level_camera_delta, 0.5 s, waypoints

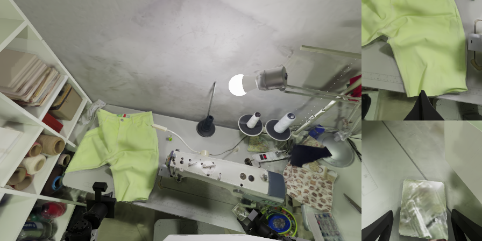R 303 970 30, -47 68 56, 74 -4 67, 66. L -288 795 100, 6 76 65, 100 -1 -8, 0. Base. Head 0 60. Camera 990, 0 87 50, 100 0 0

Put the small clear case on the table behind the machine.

R500504501499500499486 L500500500500500500500 B500500500
